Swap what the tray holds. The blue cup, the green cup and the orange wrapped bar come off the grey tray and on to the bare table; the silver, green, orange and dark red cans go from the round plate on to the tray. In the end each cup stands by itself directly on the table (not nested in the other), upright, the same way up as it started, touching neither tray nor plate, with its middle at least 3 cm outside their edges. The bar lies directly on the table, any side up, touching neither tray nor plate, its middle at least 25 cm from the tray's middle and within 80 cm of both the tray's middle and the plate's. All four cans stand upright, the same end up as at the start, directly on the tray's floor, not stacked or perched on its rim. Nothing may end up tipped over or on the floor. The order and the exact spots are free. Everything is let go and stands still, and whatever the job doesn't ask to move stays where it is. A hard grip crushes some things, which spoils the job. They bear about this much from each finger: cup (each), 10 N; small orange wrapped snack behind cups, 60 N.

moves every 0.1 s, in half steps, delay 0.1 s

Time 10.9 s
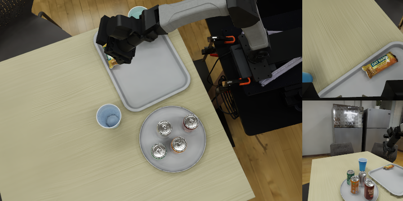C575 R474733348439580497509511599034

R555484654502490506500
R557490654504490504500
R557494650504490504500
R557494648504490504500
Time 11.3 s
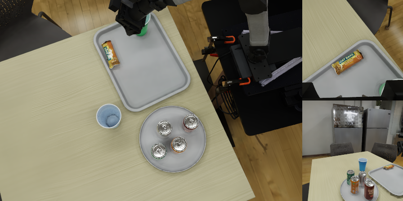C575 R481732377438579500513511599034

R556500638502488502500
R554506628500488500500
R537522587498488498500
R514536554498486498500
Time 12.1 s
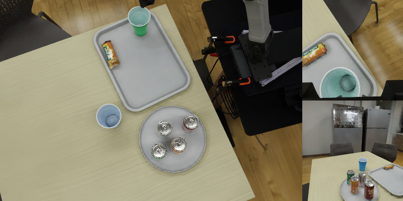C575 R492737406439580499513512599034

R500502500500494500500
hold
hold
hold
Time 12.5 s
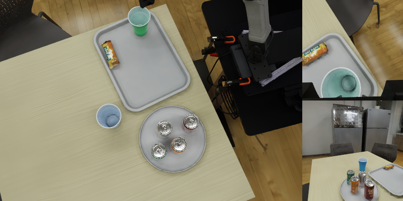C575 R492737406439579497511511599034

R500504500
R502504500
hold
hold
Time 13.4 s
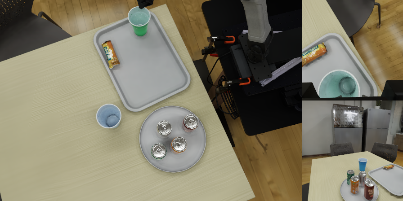C575 R490740407438579497509511599034

R486560510
R492552508500500498500
R496540504
R498532504
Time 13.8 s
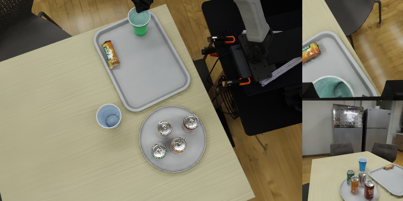C575 R487750408439579496509512599034

R498516504
R498506502
R500504502
R500504502
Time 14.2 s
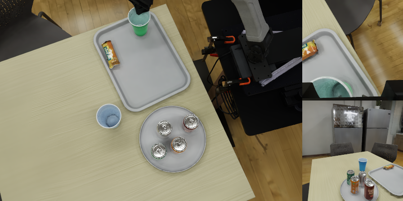C575 R487753408440580496509512599034

R500504502
R500504502
R502506500
R504506498
R506508498
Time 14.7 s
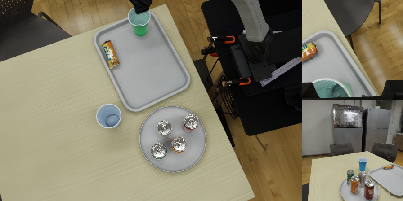C575 R486752409438579497509511599034

R508508498
R508508496
R506508498
R504504500
hold
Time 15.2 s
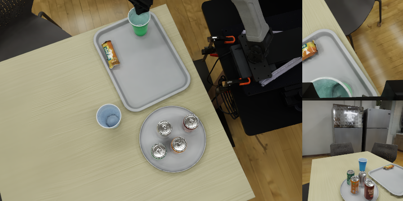C575 R487753408439579496509511599034

hold
R502502500498500498473
R502500500498500498473
R500500500500500500488
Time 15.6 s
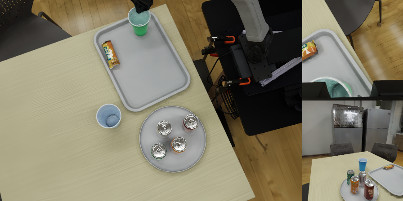C575 R487753408439579496509511599012

hold
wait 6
R500464502502500504500
R500428502504500508500
R483390469508502514500
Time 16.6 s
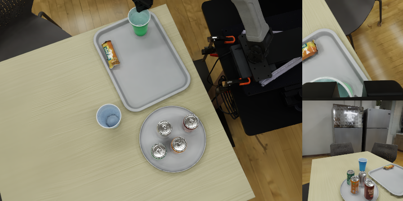C575 R487753408440580496509512599006

R458352443511502522500
R435364400509506522500
R422400358501508518500
R419444343494512510500
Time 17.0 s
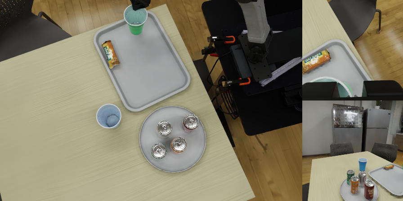C575 R482739398435576499507507599006

R419462351492516506500
R412460363494520508500
R412470365494522504500
R418482359492522500500
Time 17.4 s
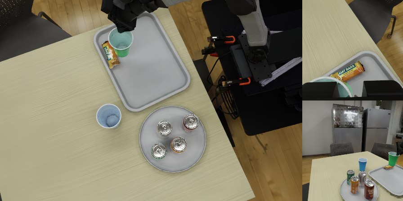C575 R470735371434575497507510599006

R418486357492522502500
R420494365494522504500
R422504376494522504500
R439532404496520502500
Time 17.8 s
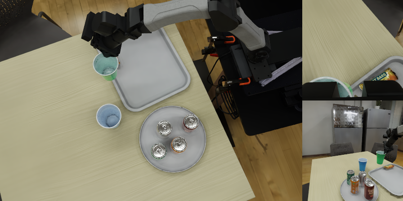C575 R458737347437578499511511599006

R452554430496518500500
R471562461498514498500
R481558477498512498508
R484536490498510500500
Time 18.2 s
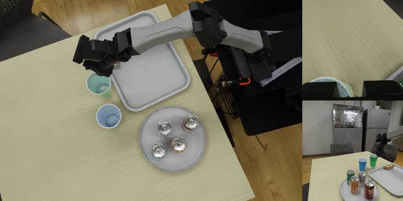C575 R453749335440580502516510598006

R478516491498508506500
R474492491496506510500
R482494491496504506500
R484492492496504506500
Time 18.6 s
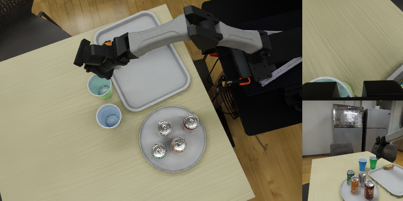C575 R453754335442581504518509598006

R484492490496504506500
R486490490496504506500
R486490490496504506500
R488492494498502504500
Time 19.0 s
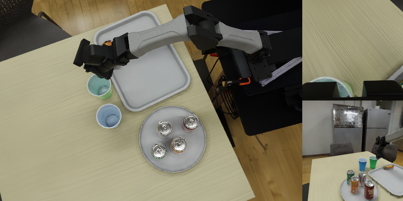C575 R452754335441581504519509598006

R490490496
R494492496
R498494498
R498496498
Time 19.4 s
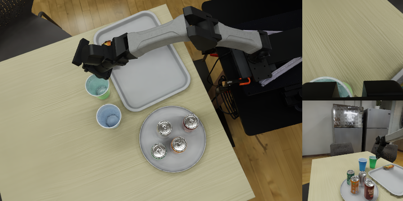C575 R451753335440580504520511597006

R500496498
R500496498
hold
hold
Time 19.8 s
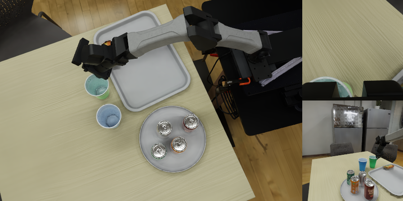C575 R450753335440580504520511597006

R502500498500500500528
R502500498500500500528
R502500498500500500516
hold
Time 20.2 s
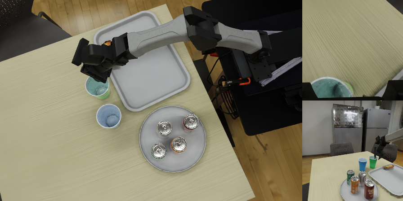C575 R450753335440580504520511597035

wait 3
R502468500500500504500
R500438502498502506500
R504402514502510510500
R503368528504520516500
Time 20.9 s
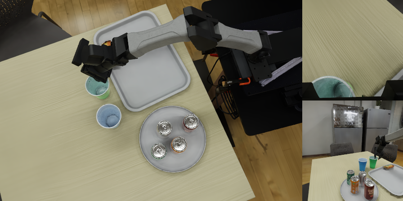C575 R451752335441580504521510597034

R500374554507538524529
R508404578513552524529
R519450599515562516515
R527486609518568511500
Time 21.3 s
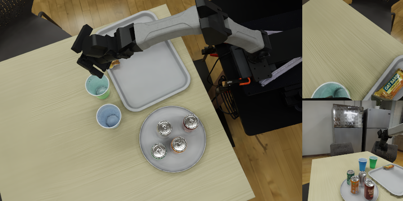C575 R451737340434573518536509593065

R526494615518572513500
R524482621519574517500
R520498621519574521500
R522524619519574521500
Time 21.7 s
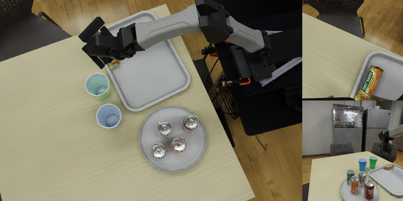C575 R455740354443568545564502577063

R523566593516558510500
R520602571514544502500
R521616547508528492500
R521606531506516490500
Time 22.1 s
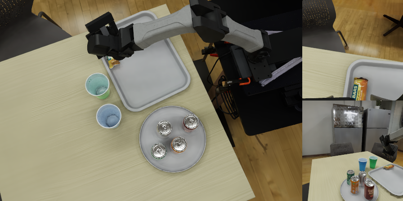C575 R456747366453560565582503557063

R513562522502510494500
R507526520502506498500
R505512518
R508512516
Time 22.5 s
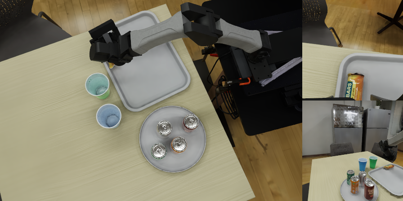C575 R457755367457560567584500554063

R508514516
R508514516
R508514514
R508514510
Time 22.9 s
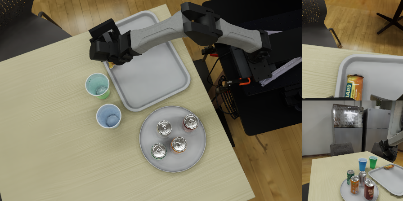C575 R457755368457559568585500553063

R506514504
R504510500
R502506498
hold
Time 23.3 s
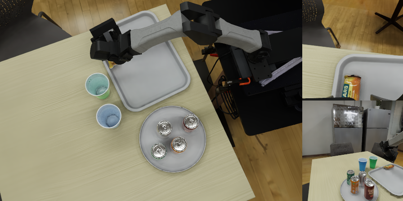C575 R458757370458560569585499553063

hold
hold
R498520498
R496540500500502502500
R498562500
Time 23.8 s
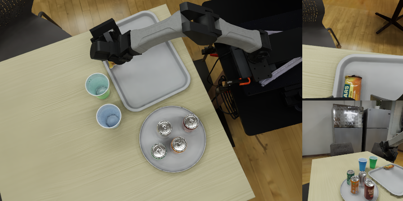C575 R457758370458559568585500553063

R502576500
R500568498
R498556498
R494532498
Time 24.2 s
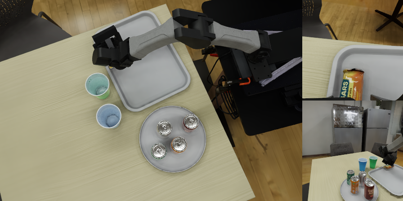C575 R458771370459560569585498552063

R488514498500500506500
R488506496498500506500
R492506496
R496506496
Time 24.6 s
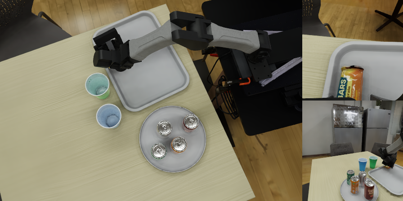C575 R457773370459559570586500551062

R496506496
R496506496
R496506496
R496506496
R496506496
R496506496
R496504496
R498504496
R498504496
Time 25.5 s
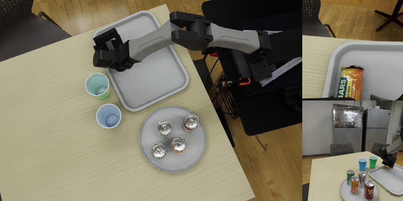C575 R457773370459558570586500551062

R500506496
R500504496498498498462
R500504496498498498462
R498496498500498500477
R498490502502500500490
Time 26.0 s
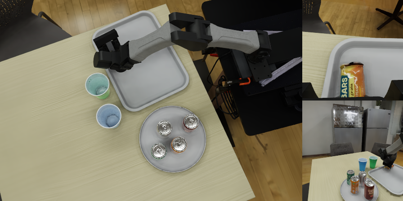C575 R457775369459560569586500552036

R498490502502500500490
R498490502502500500490
R498490502
R498492502
R498492502
R498492502
R498492502
R498492502
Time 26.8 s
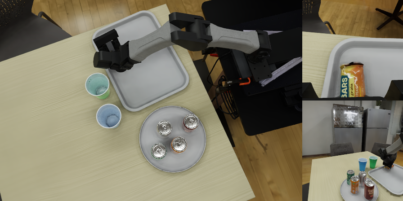C575 R457775369459560569586500552035

R496492500
R498492500
R496492502
R500496502
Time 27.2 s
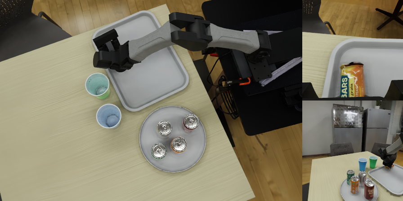C575 R457775369459560569586500552035

R498496502
R498496500
R498496500
R498496500
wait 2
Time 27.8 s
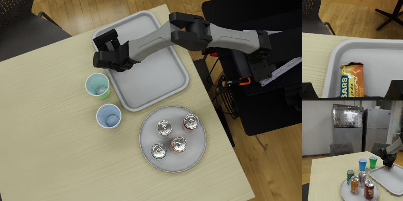C575 R457775369459559569586500551035

hold
R500464500
R500432500
R498378496500498504490
R484324490498496512490
R479290473498488516490
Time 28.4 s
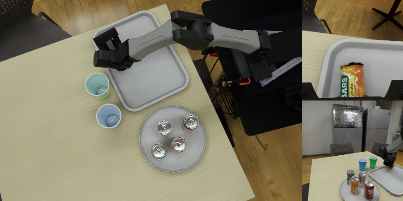C575 R460770370463561570585494552035

R479286459498482516490
R488318422496466512490
R500356384496452508490
R515414346496438500490
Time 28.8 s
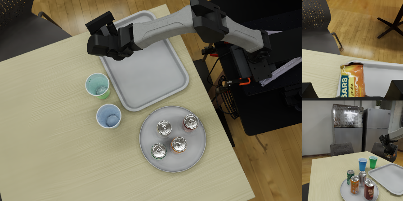C575 R457739365452558566581500559035

R527462329498430494490
R535500325500426490490
R539512329500424488490
R539506333500424488490
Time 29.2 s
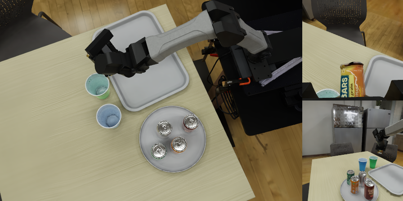C575 R459731337431556546556502583035

R537492333500424492490
R533482331500424496490
R535482329500424498490
R537486329500422498490
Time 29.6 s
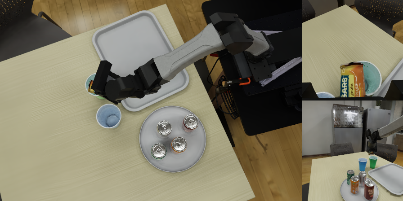C575 R462732310421559518522499598035

R535486327498422498490
R531488325498422498490
R526488319498422498490
R531522323500422496490
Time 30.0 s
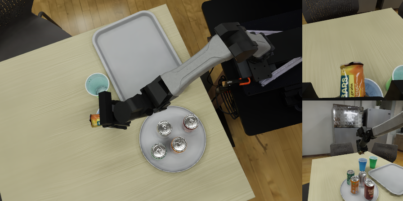C575 R467728283419558487484500599035

R537552329502422492490
R538602359504432490490
R534634383504442492490
R526652421502458494490
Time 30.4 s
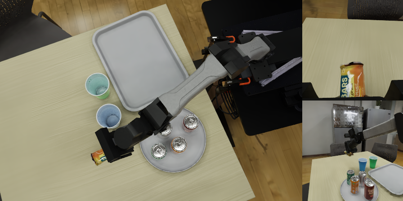C575 R470734258429558460451500587035

R522654445502470494490
R521638467502478494490
R521626479502484494490
R520608485500488494490
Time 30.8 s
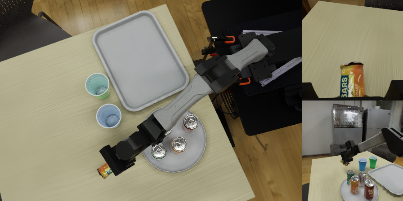C575 R470756250435559452440499580035

R522598489500490494490
R524584493502492492490
R524574497502492492490
R522554495502492494490
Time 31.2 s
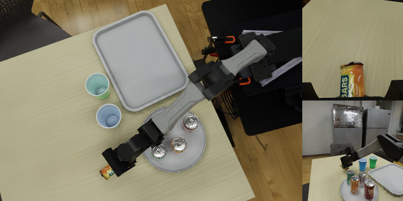C575 R470767250436559451439499579035

R520538493500494494490
R520528493500494494490
R518528493500494494490
R518526493500494496490
R518526493500494496490
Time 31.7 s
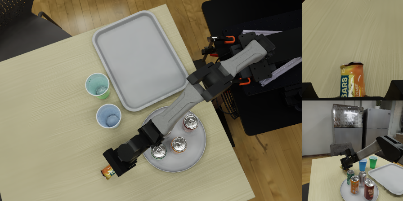C575 R471769250436559451438499579035

R518524495500494496490
R516524498500496494490
R512520502
R508516506
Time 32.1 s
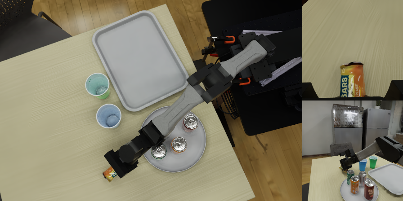C575 R472771248438559448436500577035

R504510506
R500502504
hold
hold
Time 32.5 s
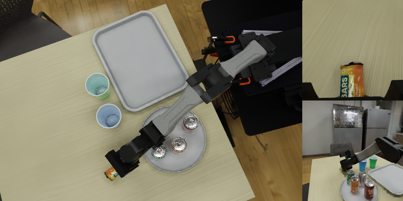C575 R474773249439561449436500577035

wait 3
R498498500500500502529
R498498500500500502528
R500498502500500500520
hold
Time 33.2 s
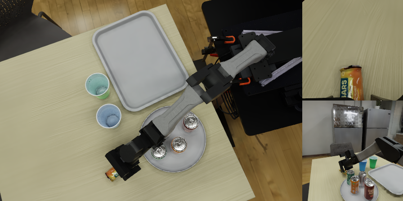C575 R473773248439560448436500577064

hold
hold
R500464498
R500432500
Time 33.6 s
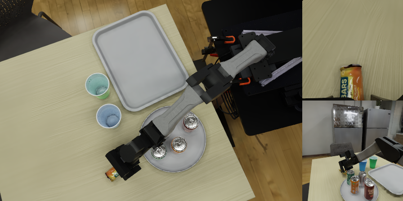C575 R474773249439560449436500577064

R502378500502500500500
R494316494
R500272492496500506511
R510256494498498506511
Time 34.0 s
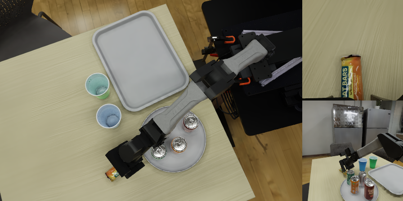C575 R478767253445570454436500577066

R546294509504496498505
R581338523512492490500
R613396537521490479500
R631444550527490473500
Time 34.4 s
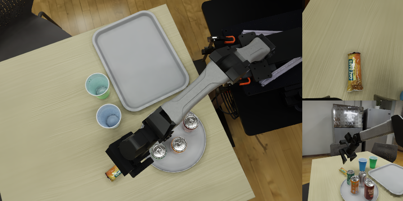C575 R489742258454579459434500575074

R624480552529490471500
R614494552529492471500
R575500532519494481500
R543502517510496488500
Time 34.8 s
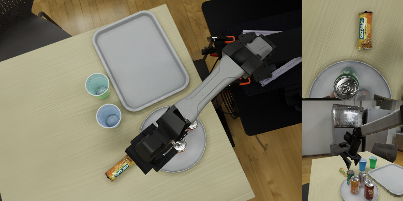C575 R511743268474593474430500572074

R518488505
R508482500
R506482498
R504480498
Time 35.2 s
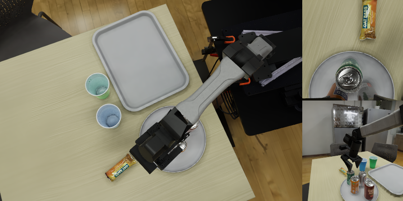C575 R514744269477595477430500571074

R504480498
R504480498
R502480496
R500480496
R498480496
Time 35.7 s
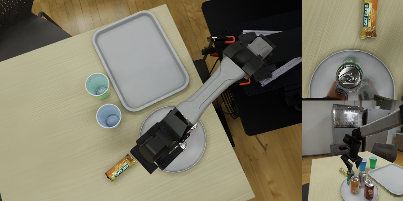C575 R515744269478595478430500571074

R498484498
R498490498
hold
hold
